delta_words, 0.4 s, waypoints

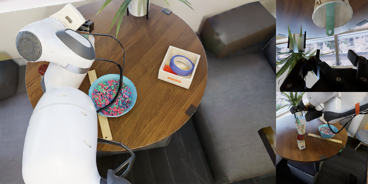R -212 601 597, 10 59 80, -99 -2 14, 70. Camera 791, 0 89 46, 100 0 0

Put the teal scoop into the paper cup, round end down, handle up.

R right 1 up 24 near 30 tipnear 2 cw 1 tipright 1
